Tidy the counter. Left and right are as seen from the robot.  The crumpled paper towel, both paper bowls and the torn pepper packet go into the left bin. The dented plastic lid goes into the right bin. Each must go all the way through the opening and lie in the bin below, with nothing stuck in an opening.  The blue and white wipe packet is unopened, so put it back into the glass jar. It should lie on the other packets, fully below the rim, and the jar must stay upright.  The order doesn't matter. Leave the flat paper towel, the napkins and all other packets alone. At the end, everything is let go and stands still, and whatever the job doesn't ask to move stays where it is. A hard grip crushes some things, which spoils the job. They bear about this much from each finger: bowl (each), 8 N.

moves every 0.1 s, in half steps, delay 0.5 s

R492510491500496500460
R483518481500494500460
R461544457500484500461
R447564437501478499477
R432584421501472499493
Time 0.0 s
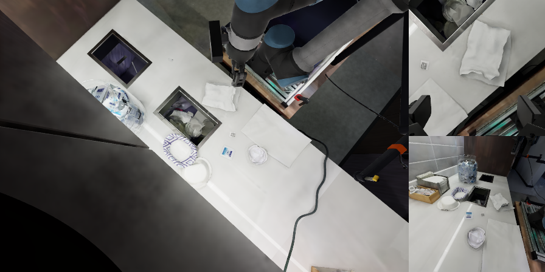C583 R524636318500600498491502600085

R430588415501470499500
R427592415501468499500
R429594414501468499500
R426592413501470499500
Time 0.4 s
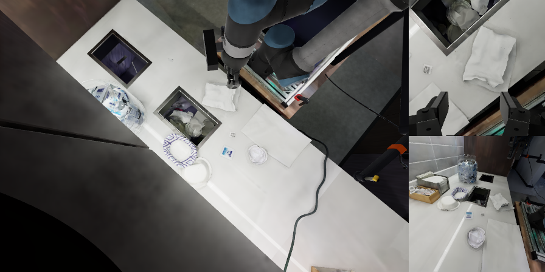C583 R519640313499600498485502599049

R426590413501470499500
R426590413501468499500
R426590413501468499500
R426590413503468500500
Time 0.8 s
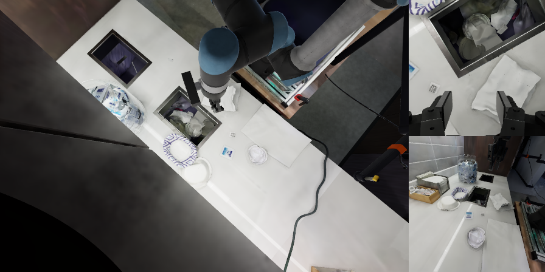C583 R506655298500600499466501594045

R426590413503470500500
R430586418503470500500
R434582422501472499500
R452560443500478500500
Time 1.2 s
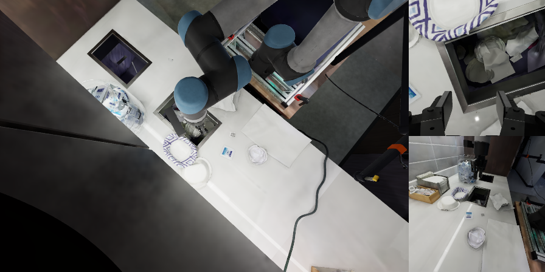C583 R492671282500600499449501586045

R468542461500486500500
R488520484500494500500
R495512494
R501506501
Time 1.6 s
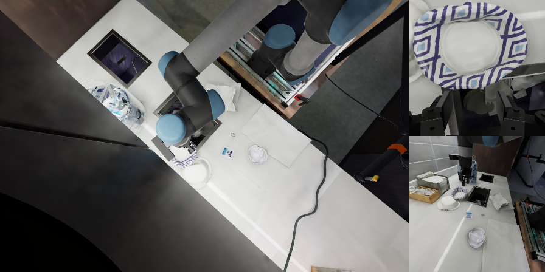C583 R478686266500600500433500574045

R501504501
R503504500
R503506500
R501504501
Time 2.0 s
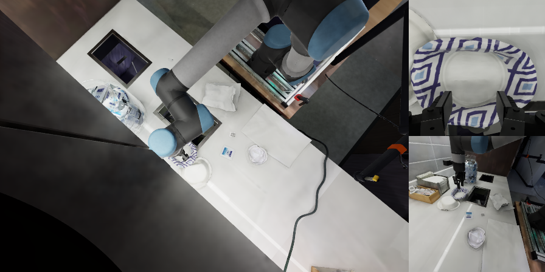C583 R472693259499600500427500569045

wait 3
R501520501
R501538501
R500568500
R500584500
R487570512
R472542525
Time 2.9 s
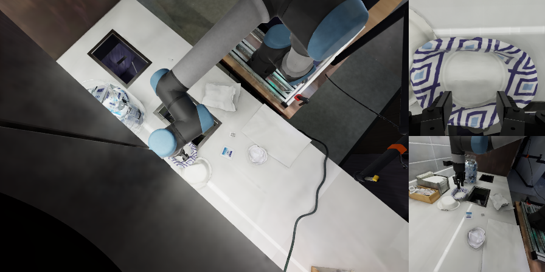C583 R472694259500600500427500568045

R457514539500498500500
R454506544
R453500547500496500500
R453500547
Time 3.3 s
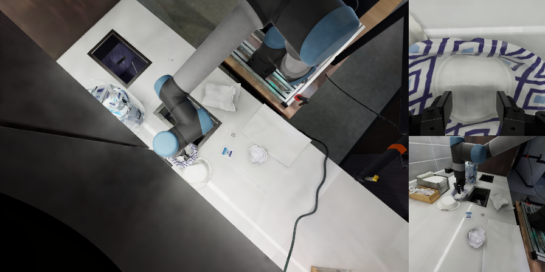C583 R472705260500600500427500568045

R477500550
R501500552500498500500
R527498551
R533496546
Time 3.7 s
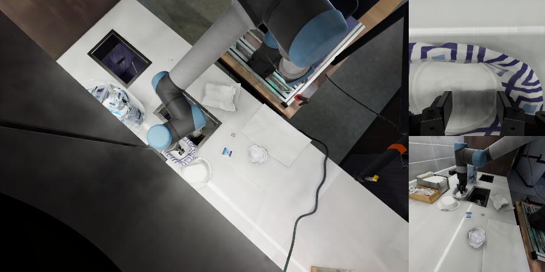C583 R465709266500600500426500568045

R537494545
R537492545
R538492546
R539492543
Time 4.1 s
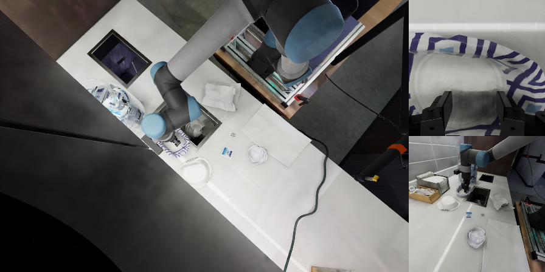C583 R462709275500600500425500566045

R537494545
R537494545
R533494540
R531492534
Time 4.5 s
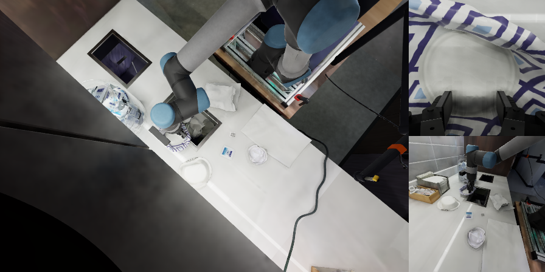C583 R469710284500600500425500566045

R516492521
R505494509
R497494500
R497496500
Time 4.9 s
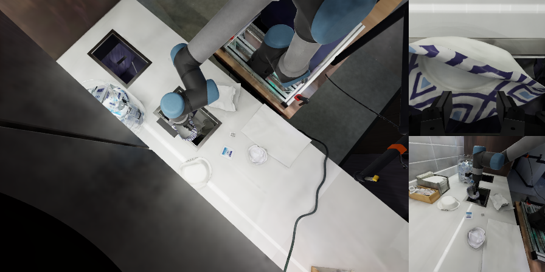C583 R477710292500600500425500566045

R497496500
R497496500
R500496500
hold
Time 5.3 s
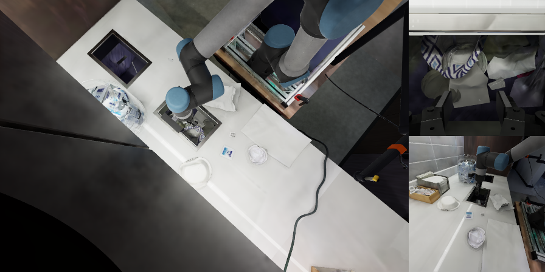C583 R480709296500600500425500566045

hold
hold
hold
R500482500
R500464500
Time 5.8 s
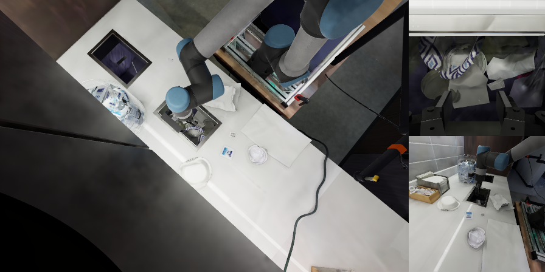C583 R480709295500600500425500566045

R500430492500506500500
R502410485500512500500
R511426450500534500519
R519458422500554500519
R530488383500580500518
R535498367500592500505
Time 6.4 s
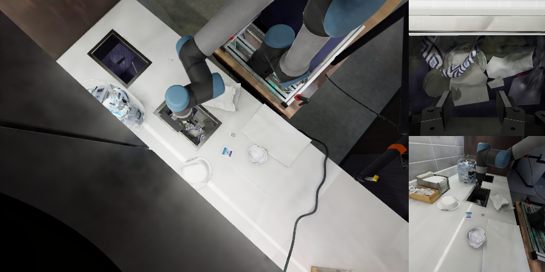C583 R480706296500600500425500566045

R538504356500600500500
R538506356500602500500
R538506356501602499500
R538506356501602499500
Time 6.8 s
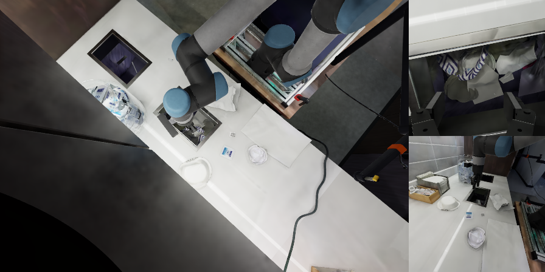C583 R482693285500600500444500583062

R538506356501600499500
R538508356500600500500
R535508370500590500500
R531508384500580500500
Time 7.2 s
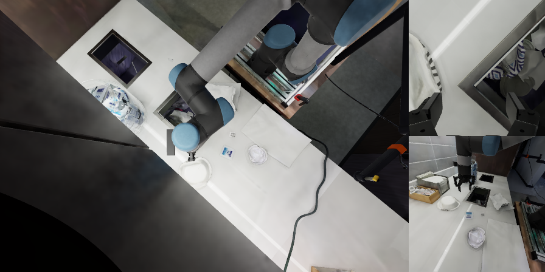C583 R489693260500600500504500600064

R523508421501556499500
R516508446501538499500
R507508478501516499500
R503506489
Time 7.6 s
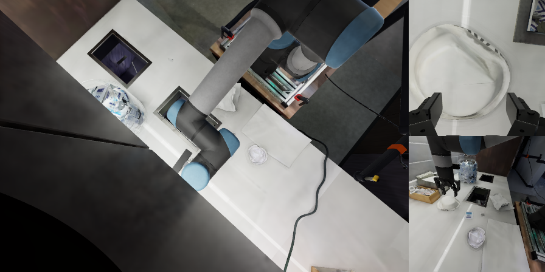C583 R496693234500600500563500578064

R501508499
R501506499
R501506499
R501506499
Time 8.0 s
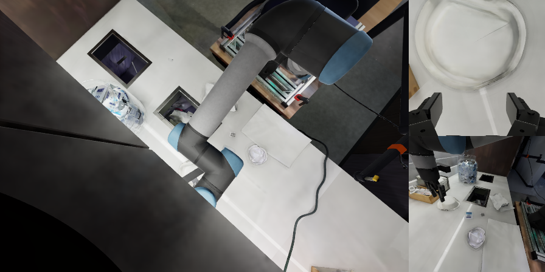C583 R499693220500600500586500551064

R500506500
hold
hold
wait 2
R510510491
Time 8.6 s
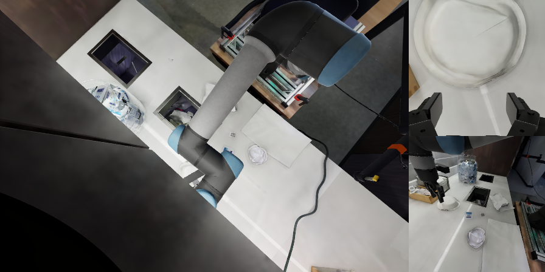C583 R499694219500600500586500550064

R521518481
R530546473
R530568473500498500500
R515578487
R499574501
R470546527500506500500
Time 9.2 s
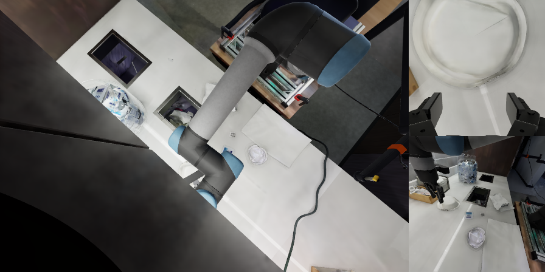C583 R500695218500600500586500550064

R455522543500510500500
R442502555500514500500
R442498555500514500500
R440494553499514501500
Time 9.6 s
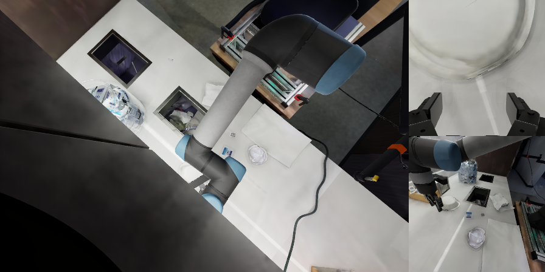C583 R504706215500600500586500551064

R440492553499512501500
R440492553499512501500
R440492553500512500500
R446492556500514500500
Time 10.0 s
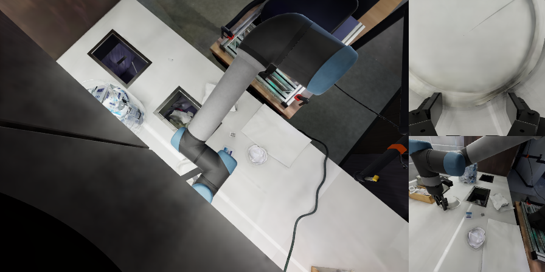C583 R496711222501600501589499546064

R450492561499514501500
R465492569499516501500
R476492575499516501500
R487490579500516500500
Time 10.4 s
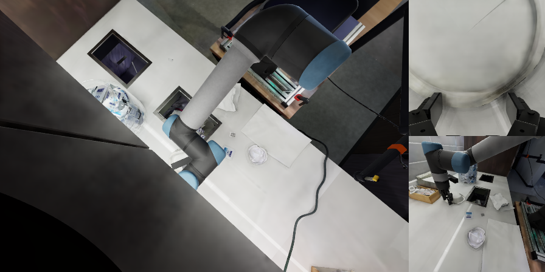C583 R486711231501600500592499539064

R488490580499516501500
R490492579499516501500
R490492579499516501500
R492492566500510500500
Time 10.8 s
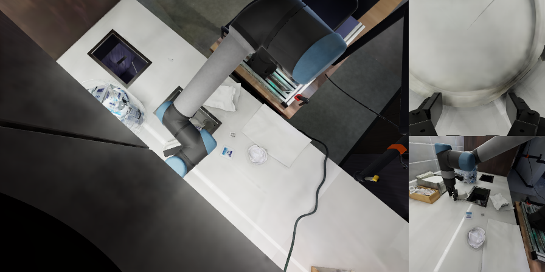C583 R478712243501600500595499530064

R494492553499508501500
R497492545
R499492547
R500492548
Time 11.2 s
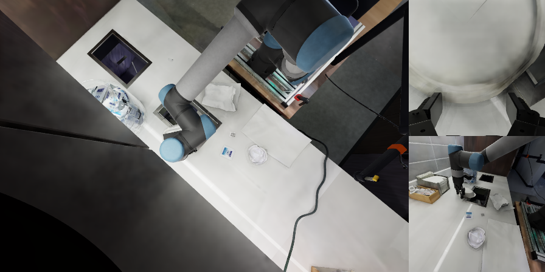C583 R476711257501600500598499520064

R499494549
R499486544
R499480538
R500466521
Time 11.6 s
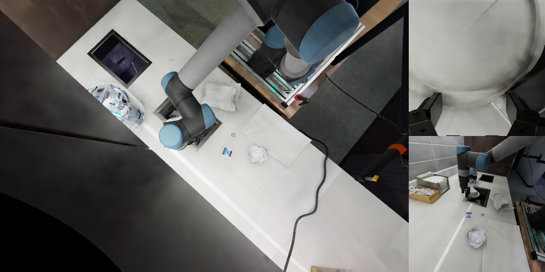C583 R475711267501600500599499516064

R499458511
R500468503
R499482501
R500492500
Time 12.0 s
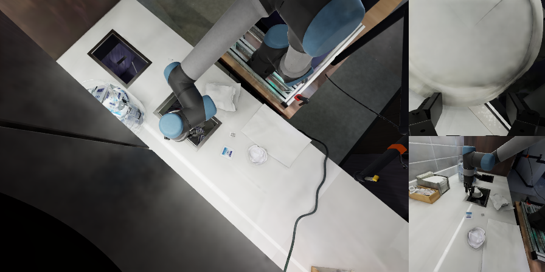C583 R475711275501600500599499516064

R499492501
R499494501
R500494500
R500496500
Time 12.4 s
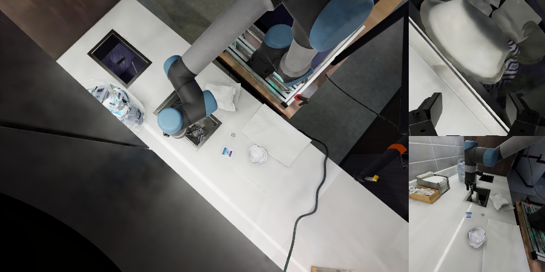C583 R475706277501600500599499516064

hold
hold
hold
hold
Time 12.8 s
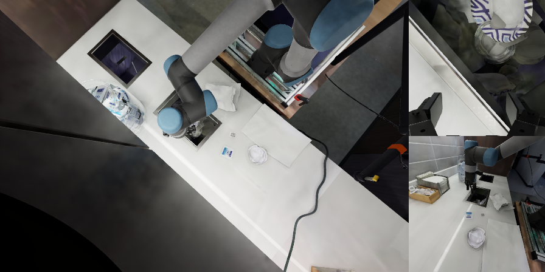C583 R475705277500600500599500516064

hold
hold
hold
hold
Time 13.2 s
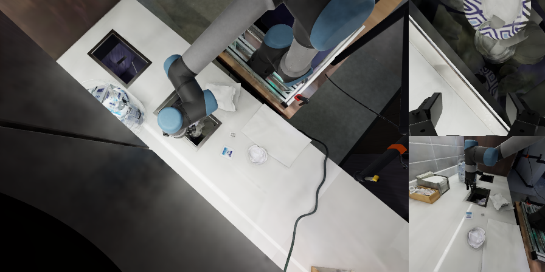C583 R475705277500600500599500516064

hold
R500482500
R500466500
R511440512500490500500
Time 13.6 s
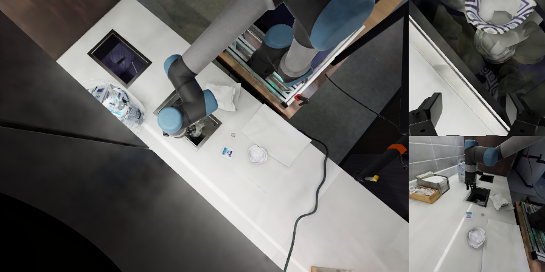C583 R475705277500600500599500516064

R521428524500482500500
R551446557500460500521
R572476581500446500521
R590498604500432500520
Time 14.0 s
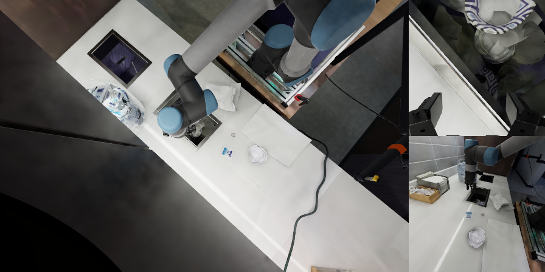C583 R475705277500600500599500516064

R592498606500430500507
R596500610500426500500
R597500609501426501500
R596502610501428501500
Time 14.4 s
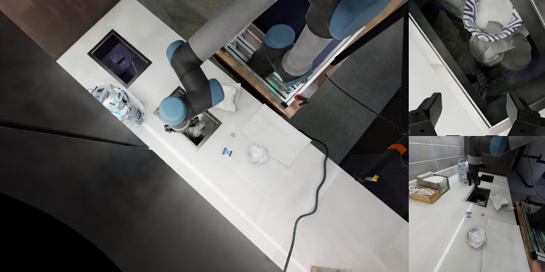C583 R481693284501600500595500532071

R596502610500428500500
R588502601500432500500
R582502593500438500500
R558502566500456500500
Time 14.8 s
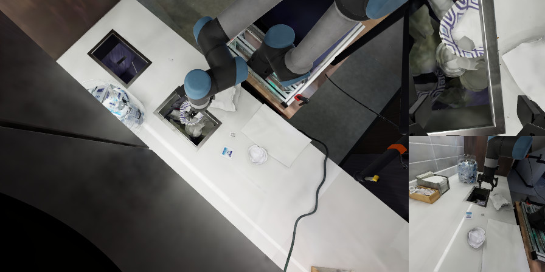C583 R499693304501600500571500570085

R538502546500470500500
R514500519500488500500
R507500507
hold
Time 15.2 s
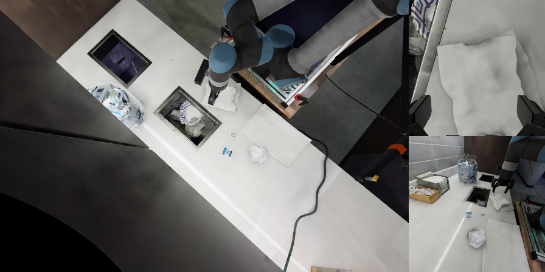C583 R514694321500600500538500593085

hold
hold
R500520500
R500538500
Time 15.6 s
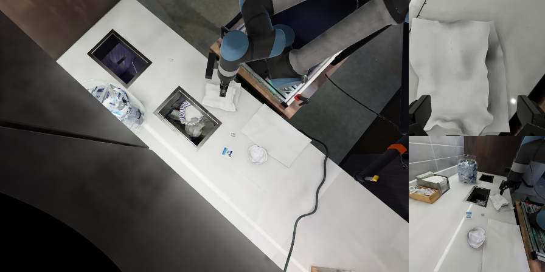C583 R522694331499600500517500599085

R500560500
R500568500
R500566500
R501558499
R503528500501500499483
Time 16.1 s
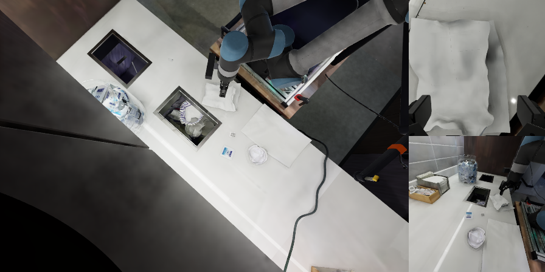C583 R522695331499600500517500599085

R503504500501500499483
R501486501501500499467
R500486500500500500482
R500486500500500500467
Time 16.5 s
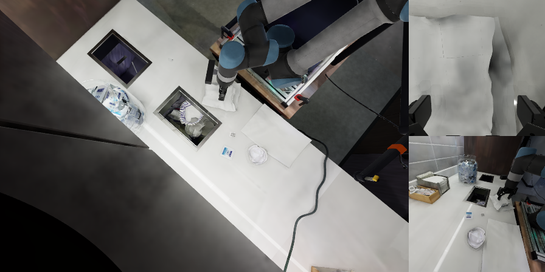C583 R522707331499600500517500599085

R500488500500500500482
R497490500500500500460
R497492500500500500464
R497494500500500500467
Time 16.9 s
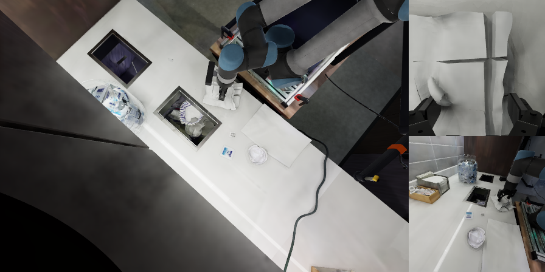C583 R522708331500600500517500599060

R500496500500500500479
R500498500500500500479
R497498500500500500479
hold
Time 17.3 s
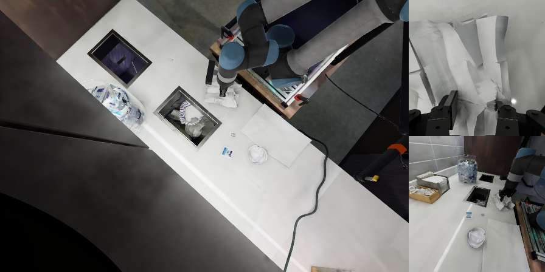C583 R523706331500600500517500599027

hold
hold
hold
hold
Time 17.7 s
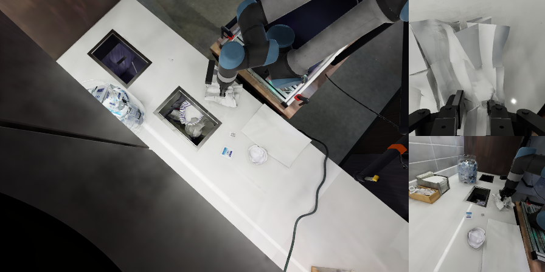C583 R523706331500600500517500599021

hold
hold
R500482500
R500466500
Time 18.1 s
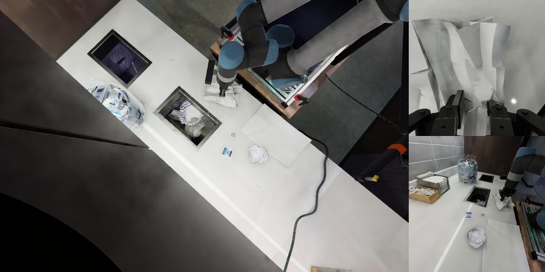C583 R522705331500600500517500599021

R496424498
R493394495499502501490
R463396479499512501490
R436422464499522501490
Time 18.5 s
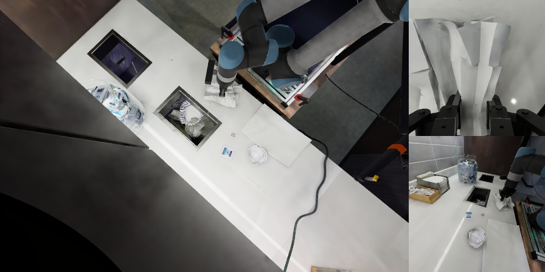C583 R522705331500600500517500599021

R398464443500536500490
R382484434500542500490
R371502427500544500490
R371502427500544500490
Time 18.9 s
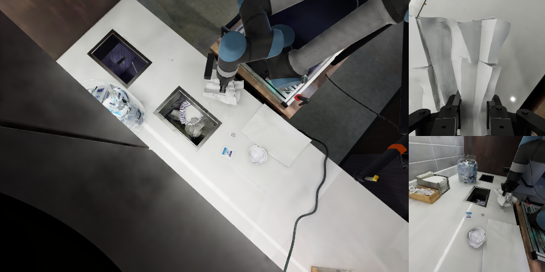C583 R521691330500600500518500598021

R377506430500542500490
R381508432500542500490
R414536451500530500490
R443564465500520500490
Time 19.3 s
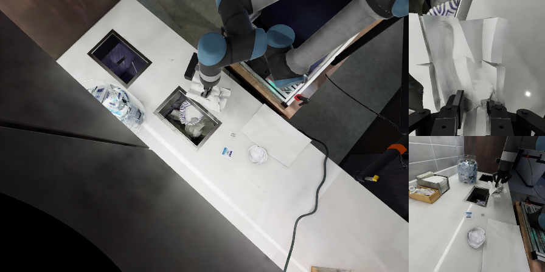C583 R506684322500600500536500593021

R477590486500508500490
R491598492
R503604500
R504604499
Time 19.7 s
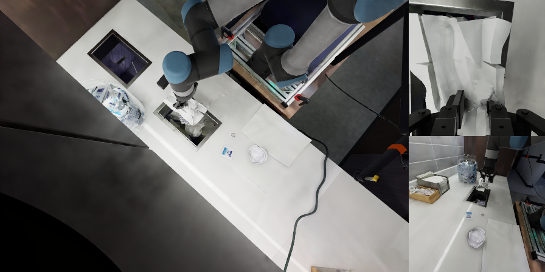C583 R480685308500600500562500579021

R504584499
R504564499
R503532500501500499532
R504516502501500499532
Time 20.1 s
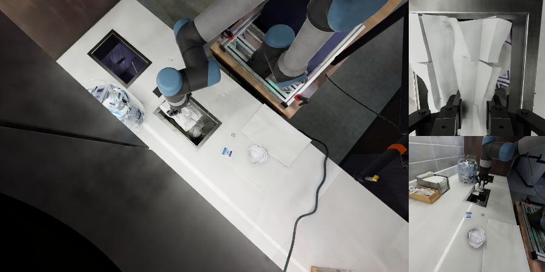C583 R475700305500600500567500575021

R503504500500500500532
R504504499500500500522
R503502500500500500509
hold
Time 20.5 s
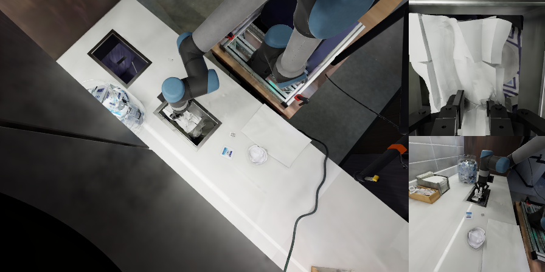C583 R475713305500600500567500575021

hold
hold
hold
hold
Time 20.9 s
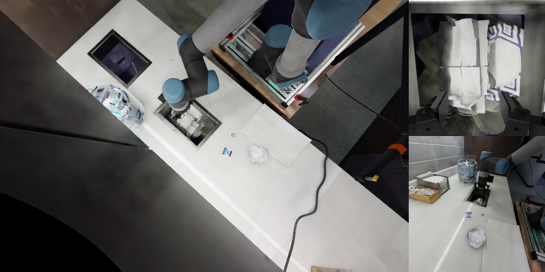C583 R475715305500600500567500575052

hold
hold
hold
hold
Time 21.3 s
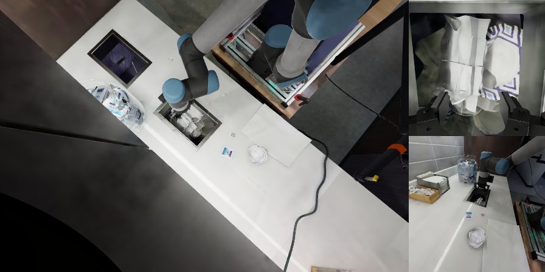C583 R475715305500600500567500575052

hold
hold
hold
hold
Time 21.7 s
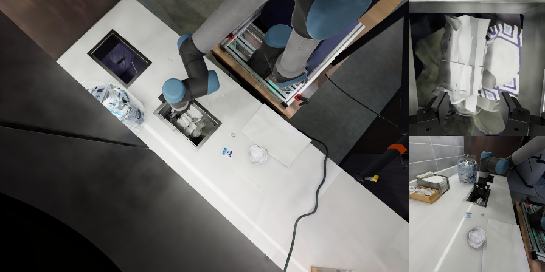C583 R475715305500600500567500575052

hold
hold
hold
hold
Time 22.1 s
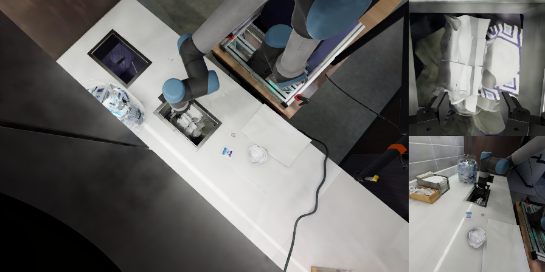C583 R475715305500600500567500575052

hold
hold
hold
hold
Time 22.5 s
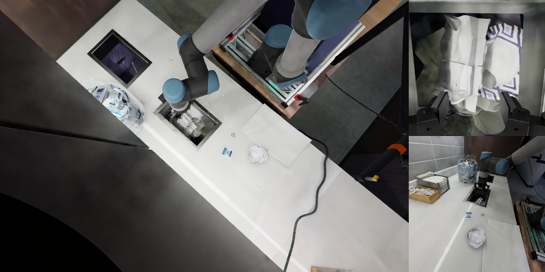C583 R475715305500600500567500575052

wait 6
R501484499
R501468499
R503430497
R503402497500498500500
R531408483500490500500
R557434471500484500500
R596470455500474500500
R615486446500470500500
